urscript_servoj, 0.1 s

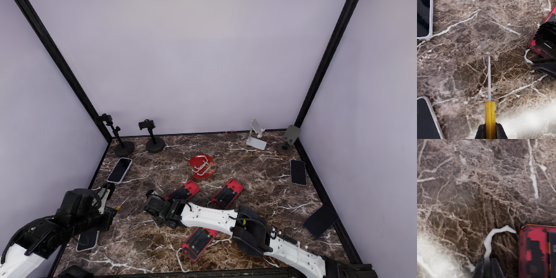R joints 73 154 134 -35 16 20, 273 186 15, 46 42 -79, 69 -73 1, 5. L joints -21 47 42 -51 -4 -5, 213 327 155, 54 -15 -83, -27 -96 0, 11. Camera -63 -41 826, 68 0 -73, -3 -100 -3
servoj([1.2694, 2.6886, 2.3356, -0.6026, 0.2871, 0.3477]) # right
rq_move(241) # right
servoj([-0.3695, 0.8139, 0.7395, -0.8955, -0.0650, -0.0849]) # left
rq_move(224) # left

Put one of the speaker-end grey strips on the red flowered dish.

servoj([1.2354, 2.6252, 2.4627, -0.7746, 0.2671, 0.3197]) # right
rq_move(255) # right
rq_move(255) # left
